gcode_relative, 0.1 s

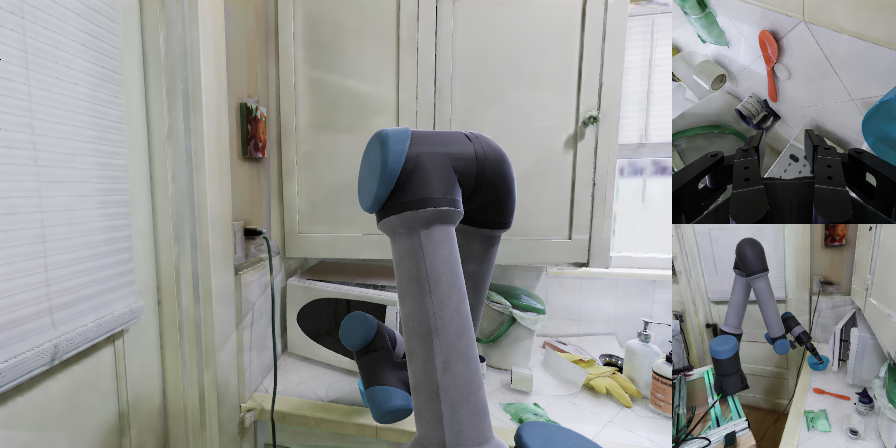R 393 -170 108, 15 -81 -56, 59 53 -61, 35. Camera -155 427 539, 84 -53 -10, -53 -85 0

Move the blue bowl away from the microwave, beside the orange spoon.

G91 G1 X13.7 Y23.4 Z-2.7 A2.2 B-3.6 C-0.8 S35.5
